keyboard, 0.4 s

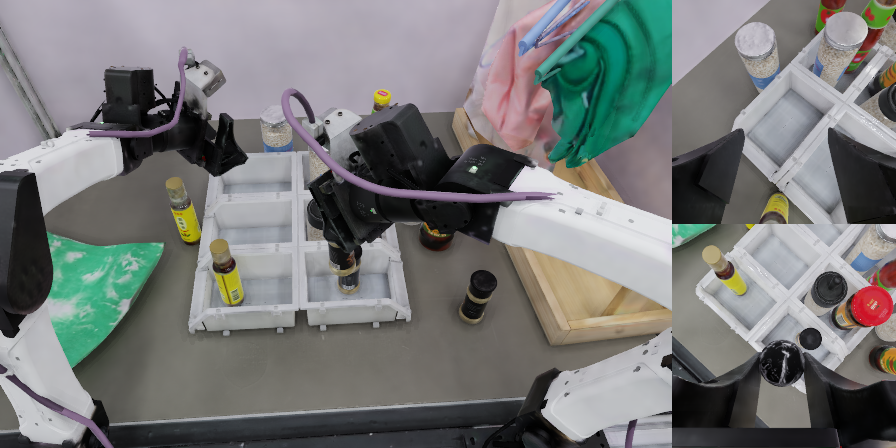R 5 527 448, -56 63 54, 69 -1 73, 41. L -186 578 671, 64 41 66, 71 2 -70, 81. Camera 765, 0 76 65, 100 0 0

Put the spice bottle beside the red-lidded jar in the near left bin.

R> a51 f16 s2 q3 x41 L> a35 r10 s20 k6 q9 j4
